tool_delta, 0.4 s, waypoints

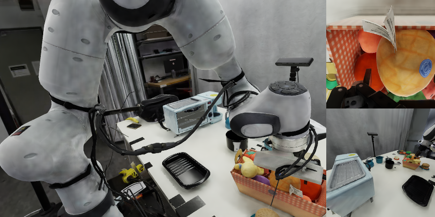R 336 442 432, 20 96 21, -71 0 70, 87. Camera 554, -5 31 95, 98 18 0

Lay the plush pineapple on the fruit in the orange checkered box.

R498495501500499500500
